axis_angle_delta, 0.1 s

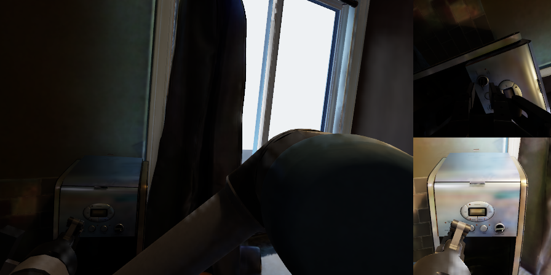R 594 -483 242, -25 -97 -9, -38 1 93, 22. Camera 593 74 510, -44 -89 -9, -90 44 9

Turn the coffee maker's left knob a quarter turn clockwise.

position: -0.1 -1.4 0.1; rotation: -0.34 0.86 0.38 0.8; gripper: 2.2
